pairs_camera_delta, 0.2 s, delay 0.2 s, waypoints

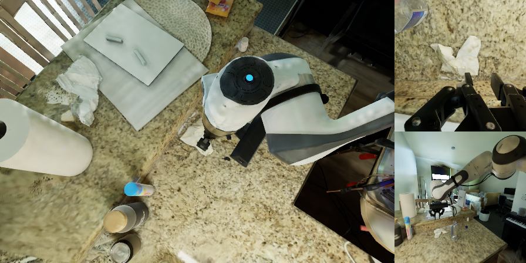R 40 4 640, -7 22 97, -55 80 -22, 33. Camera 821, 0 -27 -96

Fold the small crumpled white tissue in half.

position x=-34 y=+12 z=+53 rotation rx=+2.8 ry=+0.7 rz=+0.4 grip=+1
